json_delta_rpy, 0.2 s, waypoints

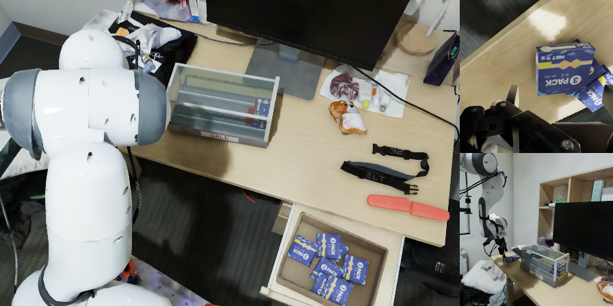R 471 349 78, 33 -1 -94, 48 86 16, 88. Camera 49 -212 1122, 39 17 -90, 40 -92 0

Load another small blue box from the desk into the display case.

{"arm": {"position": {"x": 15.7, "y": 10.2, "z": -1.5}, "rotation": {"roll": -1.4, "pitch": -2.5, "yaw": 0.5}}}
